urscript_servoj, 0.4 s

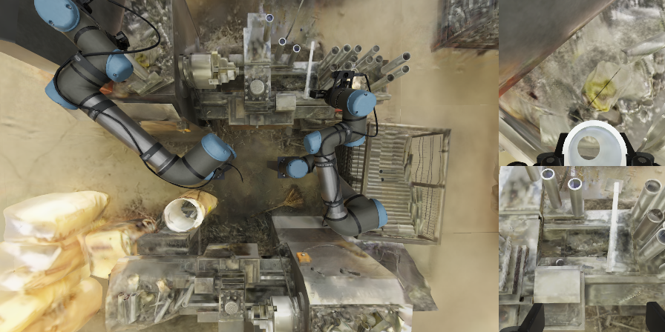R joints -72 -55 -111 -77 83 15, 380 -335 1344, 49 1 -87, 0 -100 -1, 87. L joints -50 -89 -68 -92 90 5, 505 531 1445, 30 22 -93, 57 -82 -1, 45. Camera 64 28 2137, -4 -1 -100, -2 -100 1
servoj([-1.2651, -0.9531, -1.9340, -1.3447, 1.4501, 0.2703]) # right
rq_move(1) # right
servoj([-0.8647, -1.5579, -1.1937, -1.6010, 1.5660, 0.0939]) # left
rq_move(125) # left

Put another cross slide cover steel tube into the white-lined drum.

rq_move(0) # right
servoj([-0.4725, -1.3501, -1.3165, -1.7444, 1.5364, 0.1818]) # left
rq_move(241) # left
